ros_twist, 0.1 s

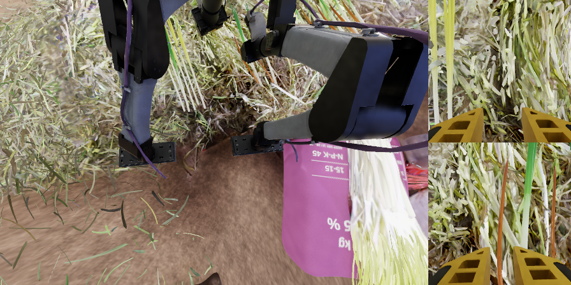R 350 -201 201, 62 16 -77, 29 -96 3, 15. L 435 -54 220, 40 4 -92, 34 -94 10, 29. Camera -83 -2 655, 19 -7 -98, -10 -99 5

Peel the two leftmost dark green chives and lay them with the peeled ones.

right_twist: {linear: {x: -0.013, y: -0.001, z: -0.077}, angular: {x: 0.01, y: 0.23, z: 0.00}}
right_gripper: {position: 0.017}
left_twist: {linear: {x: 0.000, y: 0.000, z: 0.000}, angular: {x: 0.00, y: 0.00, z: 0.00}}
left_gripper: {position: 0.030}
